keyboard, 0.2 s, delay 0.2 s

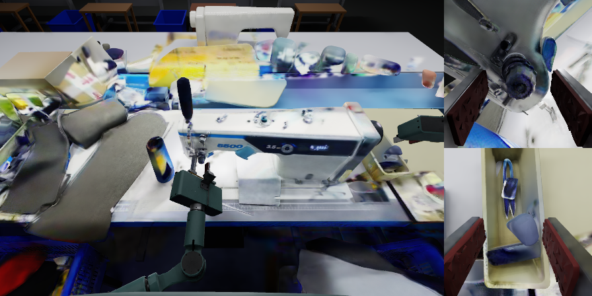R 580 494 446, 3 89 46, 100 1 -8, 38. L -63 533 383, 1 0 100, 71 71 -1, 43. Base. Camera 656, 0 77 64, 100 0 0

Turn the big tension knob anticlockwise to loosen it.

R> x1 L> x33
